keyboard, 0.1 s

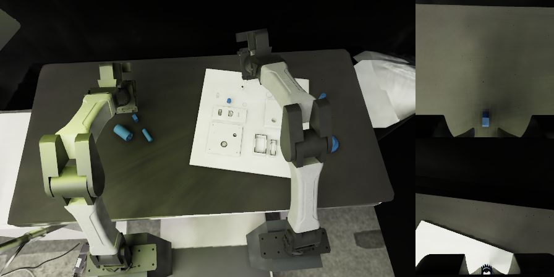R 129 821 599, -13 74 66, 98 -1 19, 13. L -279 840 474, -5 84 55, 100 0 8, 32. Camera 877, -1 92 40, 100 1 0

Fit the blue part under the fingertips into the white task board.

R> f1 x13 L> f2 w1 x1
